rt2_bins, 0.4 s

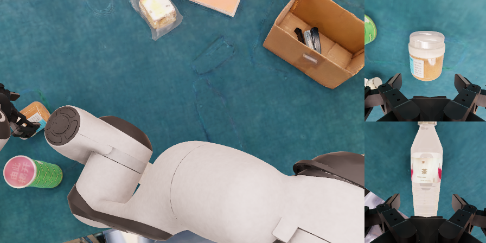R 317 116 98, -14 -16 -98, 76 -65 -1, 85. L 487 331 97, 10 -23 -97, 90 44 -1, 85. Camera 215 -5 1077, 17 -4 -98, -20 -98 0

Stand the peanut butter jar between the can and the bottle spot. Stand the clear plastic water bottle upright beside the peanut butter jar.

0 128 129 127 128 128 128 0 127 128 128 128 128 127 0
